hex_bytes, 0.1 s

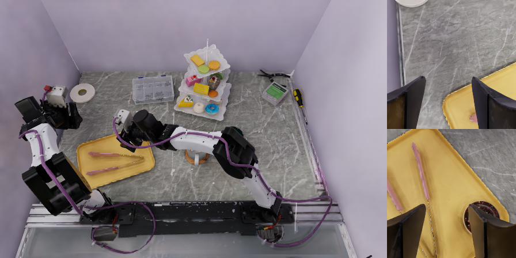R -256 832 452, -87 44 24, 27 0 96, 59. L -461 781 516, 8 58 81, 100 0 -10, 60. Camera 944, 2 86 52, 100 -2 0

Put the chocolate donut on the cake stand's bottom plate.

78E8807E778B81382D568800800800800800800540
